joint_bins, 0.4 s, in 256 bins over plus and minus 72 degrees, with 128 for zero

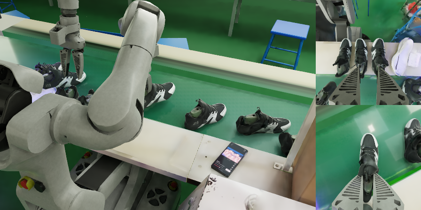R joints 33 8 -151 -58 -139 -22 -56, 609 -20 85, 15 -7 -99, -45 -89 0, 29. L joints -50 26 157 -73 -31 -76 -64, 434 235 203, -22 0 -98, -1 100 0, 57. Camera -315 -463 833, 71 30 -64, 38 -92 0

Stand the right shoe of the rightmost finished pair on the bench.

135 127 130 124 131 128 124 25 128 128 128 128 128 128 128 125
